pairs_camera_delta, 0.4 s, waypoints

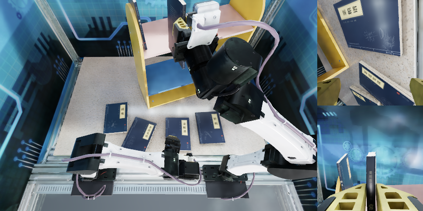R 61 -201 399, -26 -91 32, 97 -24 9, 8. L 48 191 739, 7 -18 98, -19 96 19, 75. Camera 849, -1 -50 -86

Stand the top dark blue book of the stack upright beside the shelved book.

R: position x=-36 y=-44 z=+1 rotation rx=+12.5 ry=-2.9 rz=-4.8 grip=-8 | L: position x=+36 y=+17 z=+32 rotation rx=-13.7 ry=+0.1 rz=-3.7 grip=+1
